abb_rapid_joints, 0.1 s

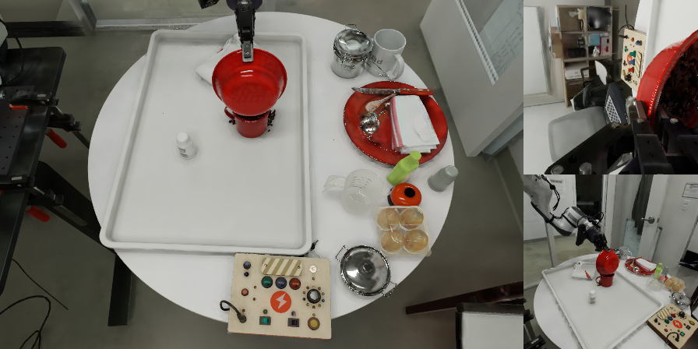R joints 46 66 -29 -70 -33 94 40, 647 84 230, -1 -94 -35, 1 35 -94, 7. Camera 643 -440 741, 2 45 -89, 100 -7 -1
MoveAbsJ [45.8,66.5,-28.6,-69.9,-33.0,94.3,39.9], vmax, fine, tool0;
g_MoveTo 7.2;

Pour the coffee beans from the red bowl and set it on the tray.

MoveAbsJ [46.7,69.0,-29.4,-66.5,-33.7,90.5,39.3], vmax, fine, tool0;
g_MoveTo 0.0;
